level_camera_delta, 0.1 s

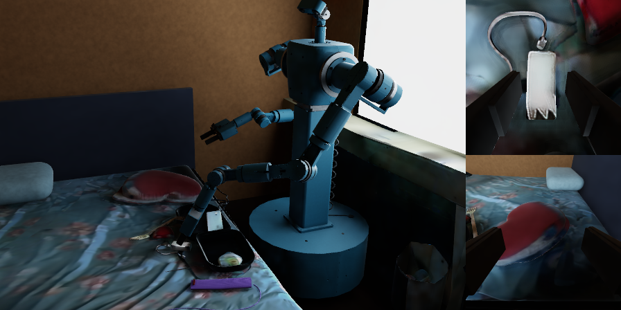R -138 711 2179, -87 38 -32, -35 -1 94, 72. L -196 905 1538, -44 89 10, 20 -1 98, 42. Camera 951, 0 34 94, 100 0 0

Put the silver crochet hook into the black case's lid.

R500500500500500500500 L504470487500499500499
